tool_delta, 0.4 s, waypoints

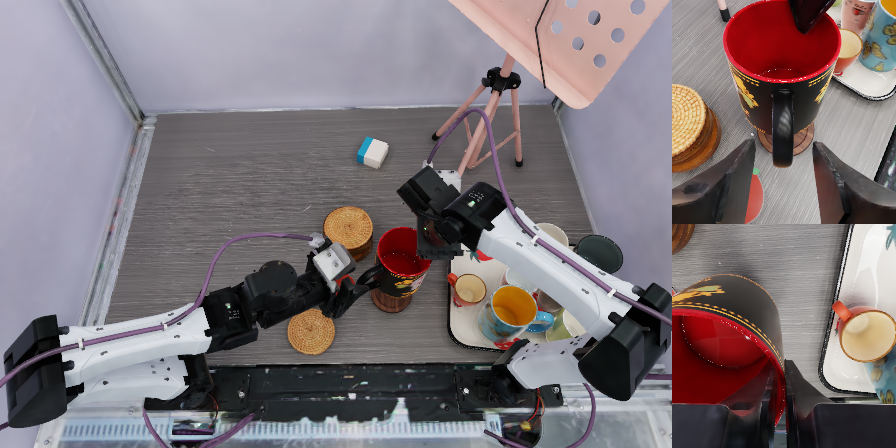R 159 783 390, 1 91 42, 100 0 -3, 6. L 19 760 330, 84 24 49, 51 -1 -86, 43. Camera 951, -2 86 50, 100 2 0

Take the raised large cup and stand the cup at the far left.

R500500500500500500494 L453498552500492500499
